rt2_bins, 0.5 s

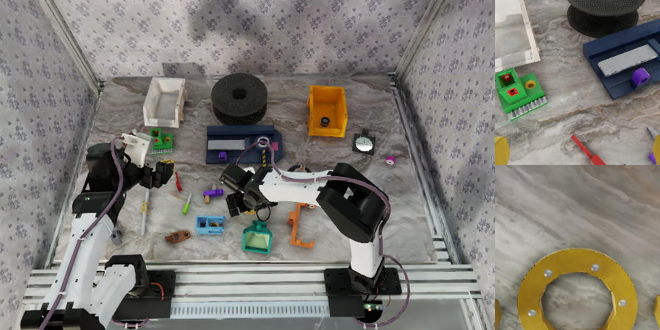R 231 -5 13, 24 8 -97, 29 -96 -1, 88. L 290 252 196, 78 -34 -53, -40 -92 0, 80. Camera -161 -6 947, 49 1 -87, -1 -100 -1

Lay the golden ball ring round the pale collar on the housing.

0 128 128 128 127 126 129 64 128 128 128 128 128 128 37
